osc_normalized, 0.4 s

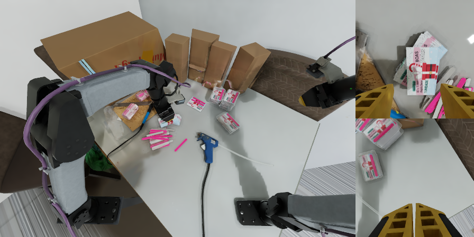R 331 -424 219, 36 14 -92, 34 -94 -1, 0. L 376 58 64, 3 -16 -99, -89 -46 5, 57. Camera 61 -2 547, 51 1 -86, 1 -100 0

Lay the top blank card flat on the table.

[0.000, 0.000, 0.000, 0.000, 0.000, 0.000, 1.00, 0.008, -0.005, -0.006, -0.002, -0.010, -0.003, -0.21]
